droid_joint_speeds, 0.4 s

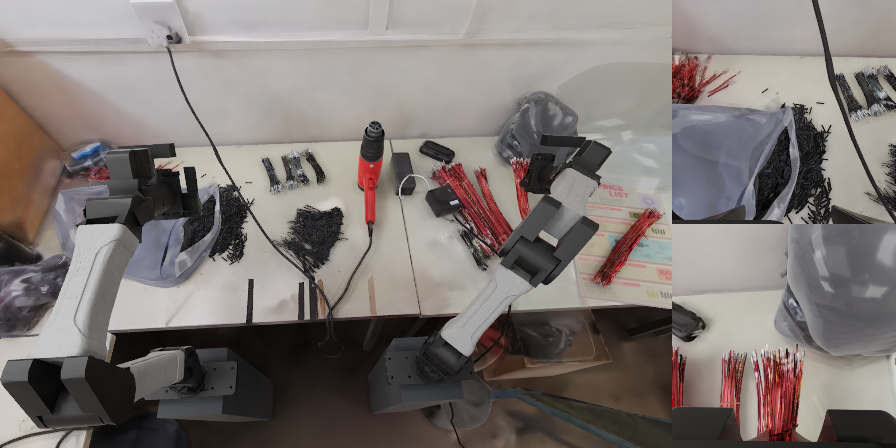R joints -44 127 104 -26 -30 -27, 441 -604 92, 76 -3 -65, -7 -100 -4, 17. L joints 0 72 69 -42 0 -1, 331 270 216, 71 0 -70, 1 -100 1, 74. Camera -109 -43 877, 50 -3 -87, -6 -100 1

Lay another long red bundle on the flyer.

[-0.21, 0.06, 0.03, 0.17, 0.14, 0.16, 1.00, 0.00, 0.00, 0.00, 0.00, 0.00, 0.00, 0.00]
